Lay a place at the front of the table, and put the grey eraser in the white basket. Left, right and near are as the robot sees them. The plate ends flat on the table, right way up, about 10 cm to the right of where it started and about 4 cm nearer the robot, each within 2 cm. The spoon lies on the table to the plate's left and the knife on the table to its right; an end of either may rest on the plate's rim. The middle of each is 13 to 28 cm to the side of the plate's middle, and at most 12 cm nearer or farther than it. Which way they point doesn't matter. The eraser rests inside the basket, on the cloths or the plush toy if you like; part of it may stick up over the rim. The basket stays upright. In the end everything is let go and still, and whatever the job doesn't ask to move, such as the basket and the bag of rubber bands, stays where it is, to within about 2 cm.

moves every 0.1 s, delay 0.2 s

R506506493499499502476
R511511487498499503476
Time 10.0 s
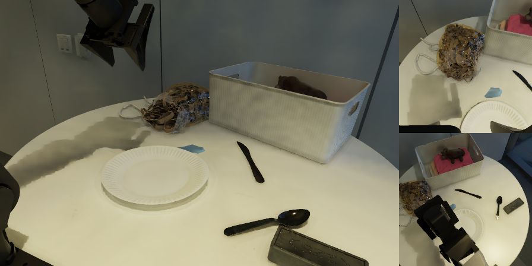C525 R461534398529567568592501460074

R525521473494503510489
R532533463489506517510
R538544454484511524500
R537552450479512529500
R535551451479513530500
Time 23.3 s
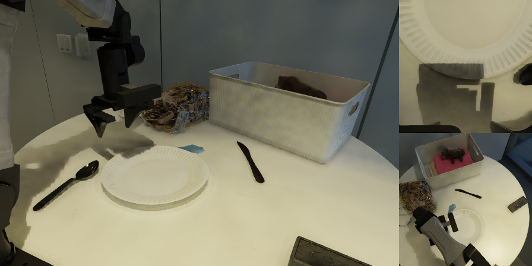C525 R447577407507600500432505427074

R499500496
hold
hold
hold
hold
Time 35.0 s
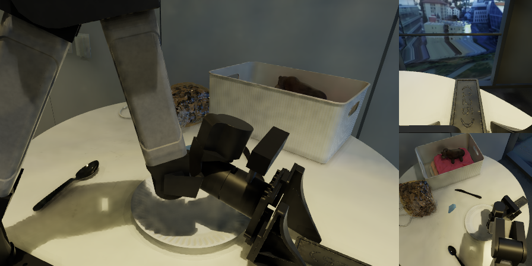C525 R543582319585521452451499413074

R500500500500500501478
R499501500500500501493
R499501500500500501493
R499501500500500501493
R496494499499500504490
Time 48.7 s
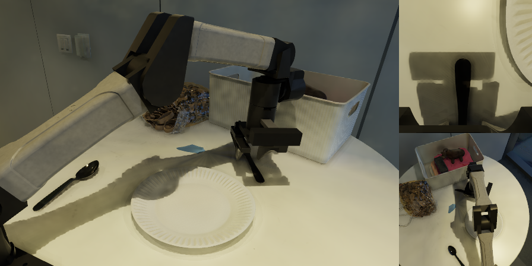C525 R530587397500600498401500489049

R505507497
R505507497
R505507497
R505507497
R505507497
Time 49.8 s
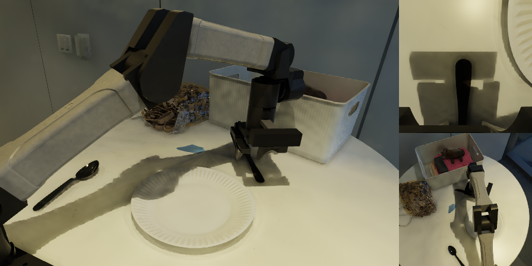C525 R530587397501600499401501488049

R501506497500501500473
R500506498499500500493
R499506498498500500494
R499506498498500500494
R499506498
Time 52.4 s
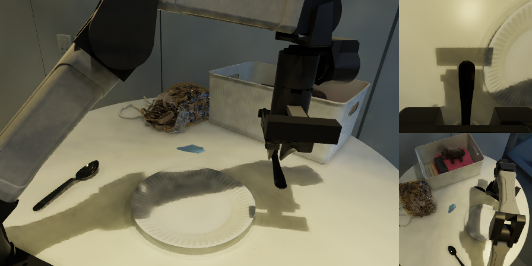C525 R536569362502600499401502515017

R510489433501514494490
R508505452501510494490
R507519470500507495490
R503524488500503496490
R503521501501500496490
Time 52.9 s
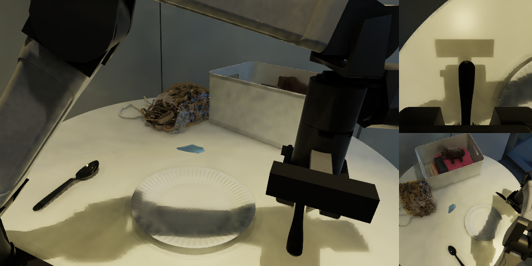C525 R537573332500600498408500539017

R505511503501499496490
R505505504501498496490
R504503505501498497490
R501506505
R499507505
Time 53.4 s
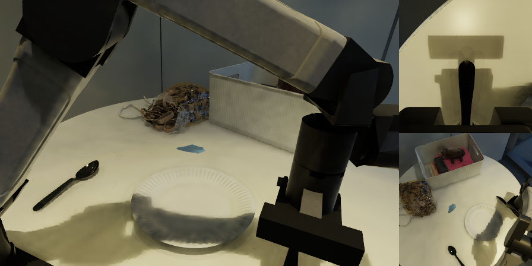C525 R537582330501600498409502541017

R499509505
R497511504
R496512504
R496509504
R497505505
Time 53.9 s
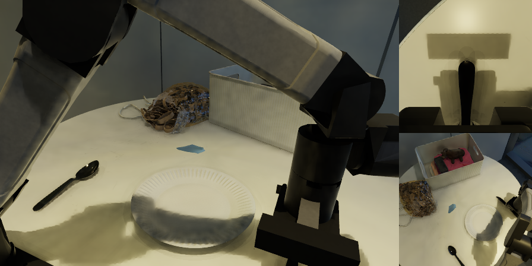C525 R538585330503600498409503541017

R498502505
R497502505
R496502504
R496502504
R496502504
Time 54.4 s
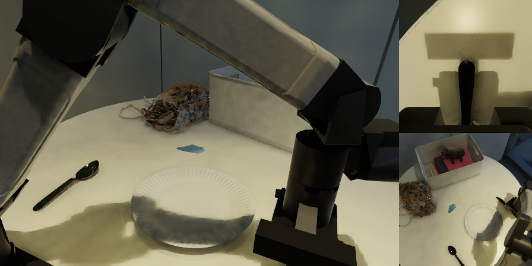C525 R538587330504600498409504541017

R496502503
R496502503
R496502502
R496502502
R496502502
R497502502
R497502501
R497501501
hold
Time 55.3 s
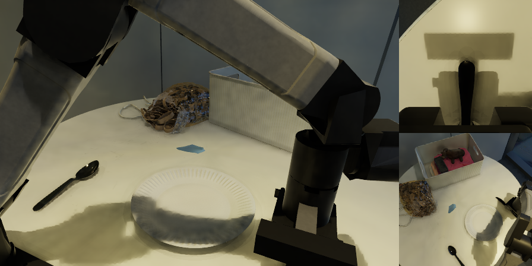C525 R538587330503600498408504540017

hold
hold
hold
hold
hold
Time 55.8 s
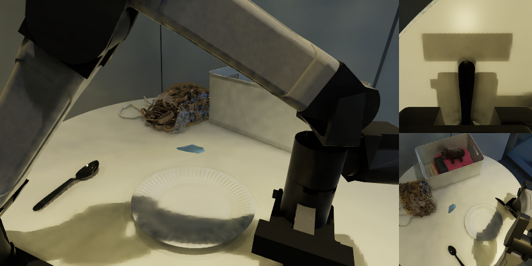C525 R537587330501600498408502539017

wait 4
R500499500500500500534
R499498500500500501534
R497488500500500502529
R495478500500500502507
R498459500
R500444500
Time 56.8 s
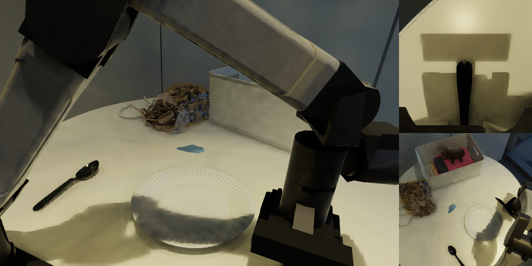C525 R536587330500600498408500539052

R506440500500500497500
R507444500500500495500
R502461500500500497500
R497476500
R496484500
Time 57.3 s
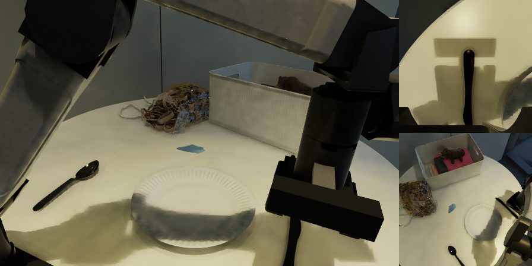C525 R539572330501600498408501539050

R499485500
R502485500500501496500
R503484500500501495500
R504485500500500495500
R504486500500500496500
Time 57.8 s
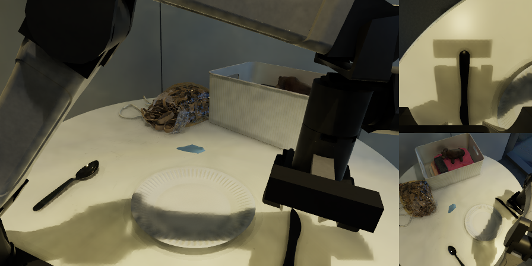C525 R537571330498600498408499539050

R503489500500500497500
R502494499
hold
hold
hold
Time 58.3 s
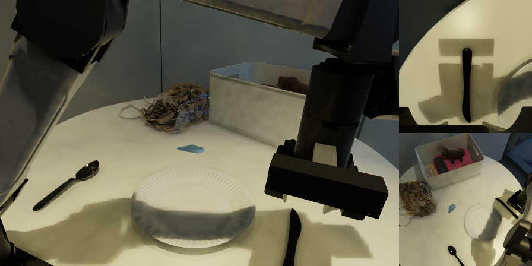C525 R538567331501600498408502539050

hold
hold
hold
hold
hold
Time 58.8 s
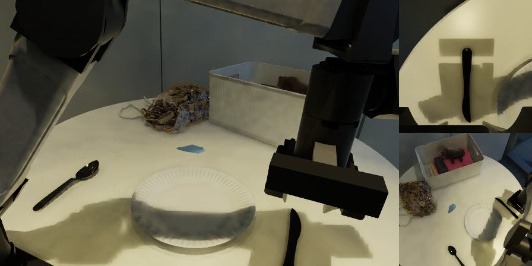C525 R537567331501600498408502539050

hold
hold
hold
hold
hold
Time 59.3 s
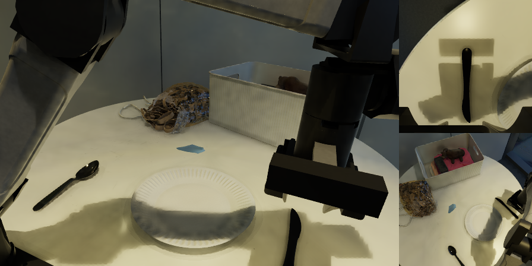C525 R537567331501600498408502539050

hold
hold
hold
hold
hold
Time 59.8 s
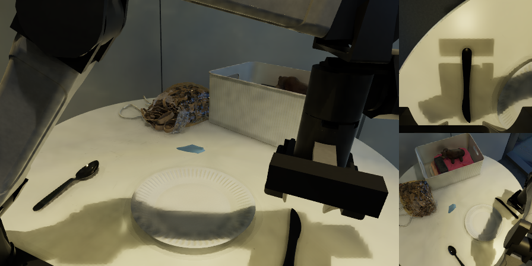C525 R537567331501600498408502539050

done
